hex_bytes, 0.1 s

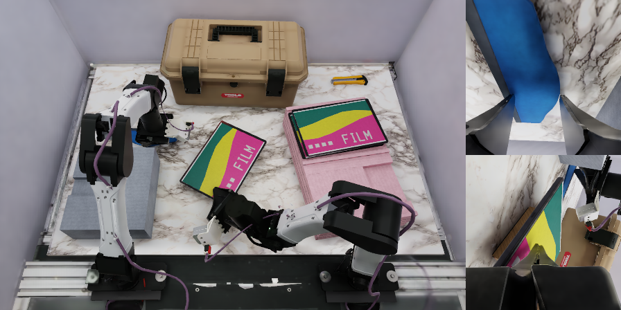R -49 886 372, -72 46 52, -37 -89 28, 0. L -276 941 592, 0 100 6, -7 6 -100, 50. Camera 960, 0 87 49, 100 0 0

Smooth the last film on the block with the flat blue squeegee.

7FF7EB80C800800800FF983D7B372381C8017FD70E
